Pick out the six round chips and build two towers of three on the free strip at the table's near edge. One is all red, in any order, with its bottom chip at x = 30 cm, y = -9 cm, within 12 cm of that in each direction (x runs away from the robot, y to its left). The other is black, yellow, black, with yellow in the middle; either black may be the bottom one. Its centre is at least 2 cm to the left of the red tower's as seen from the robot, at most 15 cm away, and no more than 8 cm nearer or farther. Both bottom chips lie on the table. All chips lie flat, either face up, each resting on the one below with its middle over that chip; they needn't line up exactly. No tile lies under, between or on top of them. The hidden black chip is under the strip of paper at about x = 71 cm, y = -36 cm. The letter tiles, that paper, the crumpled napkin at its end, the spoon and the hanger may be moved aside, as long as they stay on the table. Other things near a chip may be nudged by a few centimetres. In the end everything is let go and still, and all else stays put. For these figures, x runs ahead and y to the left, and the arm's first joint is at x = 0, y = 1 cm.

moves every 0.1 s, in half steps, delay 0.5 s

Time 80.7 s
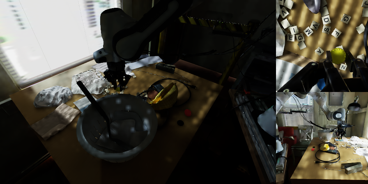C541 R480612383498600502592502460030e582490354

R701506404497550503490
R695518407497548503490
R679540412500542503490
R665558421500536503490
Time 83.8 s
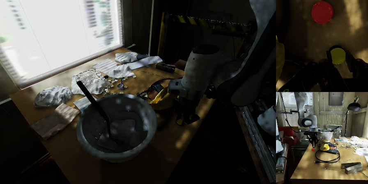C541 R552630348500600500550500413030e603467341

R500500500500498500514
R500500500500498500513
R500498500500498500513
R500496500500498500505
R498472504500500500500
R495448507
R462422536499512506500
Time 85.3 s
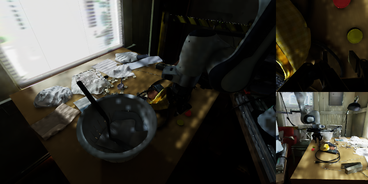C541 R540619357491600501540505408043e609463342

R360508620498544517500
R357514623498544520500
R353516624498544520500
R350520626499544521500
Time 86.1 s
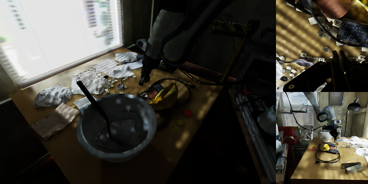C541 R503608392471595509496508400008e598472352

R341542628502538522500
R346554621502534519500
R348562615501532517500
R372570590500522510500
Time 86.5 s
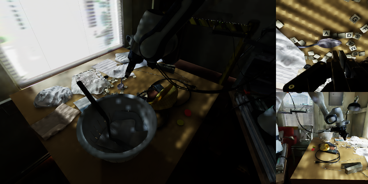C541 R484609411463592515474506404008e587484357

R391572569501514507500
R419564540501506504500
R443554521
R461532506
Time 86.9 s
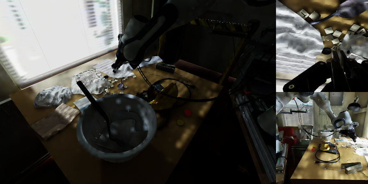C541 R465614429457587524455502411008e577503362

R473514499
R481500495
R485494494
R489494493
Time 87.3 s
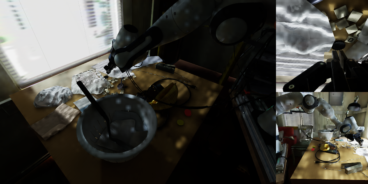C541 R453624440455585528447500415008e572525366

R491496492501500494500
R494498492
R496500493
R498504494
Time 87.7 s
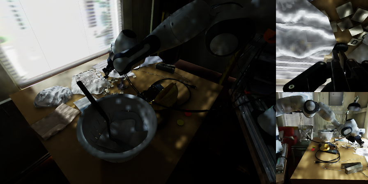C541 R450628441453584528447499415008e571533367

R500504497
hold
hold
R503498503
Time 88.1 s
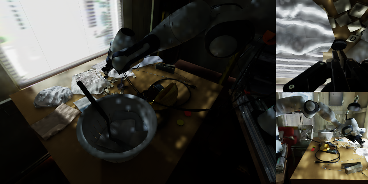C541 R449627441455585528447499415008e571534367

hold
hold
hold
R498504501
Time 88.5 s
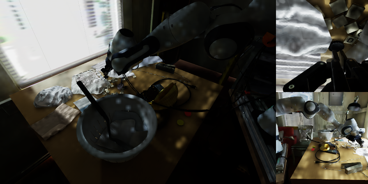C541 R449627440455585528447500415008e571535366

R496512501
R496514501
R497516503
R498512504500498500534
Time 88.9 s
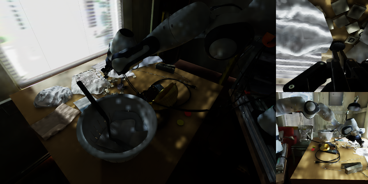C541 R449627440455585529447501415008e571535366

R499508506500498500534
R499506506498500501530
R498506504498500501520
R498510504498500501510
R498512501
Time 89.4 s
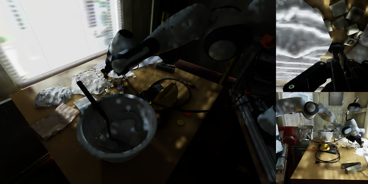C541 R449629440456585528447501415010e571536366

R497512500
R497510500
R497508500
R497504500
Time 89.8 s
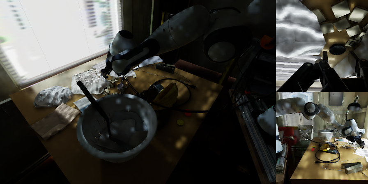C541 R449629440456585529447501415042e571537367

hold
hold
hold
R498502501498500501460
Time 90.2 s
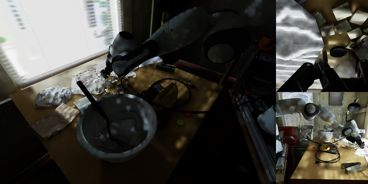C541 R449631440456585528447501415042e571539367

R499502498498500501460
R499502498498500501462
R499500498500500500471
R500500497500498500471
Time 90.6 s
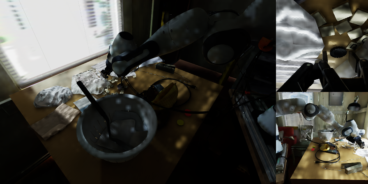C541 R449631441456585529447501415042e571539367

R500500497500498500471
hold
hold
hold
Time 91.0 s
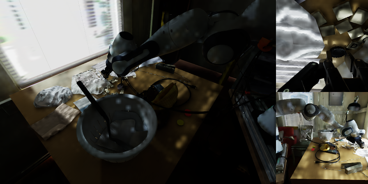C541 R448631441455585528447500415029e572539367

hold
hold
hold
hold
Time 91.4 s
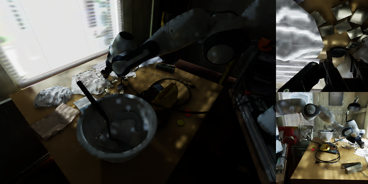C541 R448631441455585528447500415029e572540367

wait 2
R500488500
R500476500
R514440489500496500490
R529404476500490500490
R566390448499480498490
R572408443497480497490
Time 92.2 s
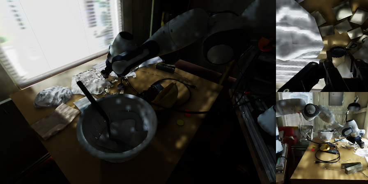C541 R448631441455585528448500415029e572539367

R614420412496470493490
R655450386495462491490
R681458367498454491490
R717486348497450487490
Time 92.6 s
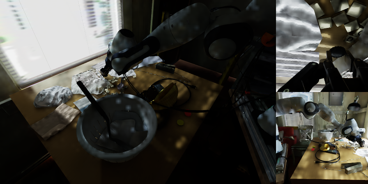C541 R447625440453584527451500413029e572533367

R751526330495448478490
R777568314494446474490
R788592305494446471490
R782594307498446473490
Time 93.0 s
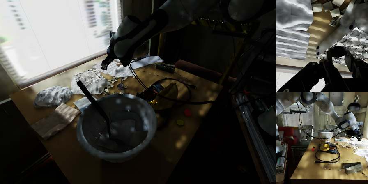C541 R451607432445581520466500406029e577510369

R764572324501446479490
R733538352505450488490
R705514378508452494490
R693512391507454496490
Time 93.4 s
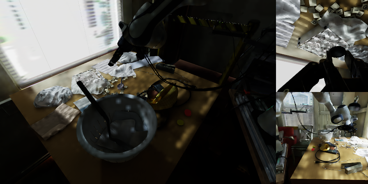C541 R468596415439579505492501400029e595488376

R684518393507456496490
R677528394506458498490
R669536394506460498490
R661550396504464499490
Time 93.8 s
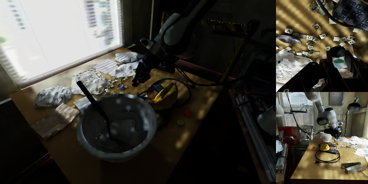C541 R500606385447584485523497403029e614479383

R650562400503468500490
R617570422503480500490
R587576442501490502490
R547572472
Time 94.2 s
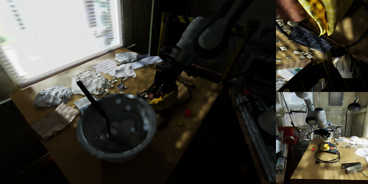C541 R525608366454584473549499413029e629475386

R520568489
R503550503498506501490
R496538511498508501490
R492528519498508501490
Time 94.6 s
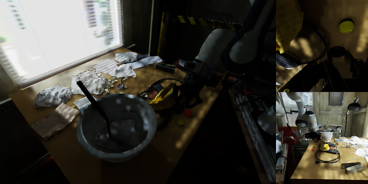C541 R546616349460585466565500424029e634475388

R492522522500510500490
R492520522500510500490
R494518521500510500490
R495518519500508500490
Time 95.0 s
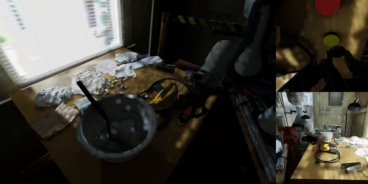C541 R552624345461585465568500426029e629481392

R495516519500508500490
R495516519500508500490
R496514517500508500490
R496510508
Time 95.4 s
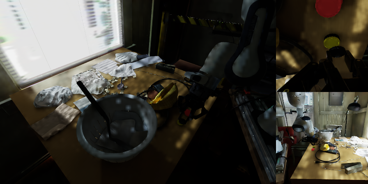C541 R551625345461585464567500426029e628483394

R497504503
hold
hold
hold
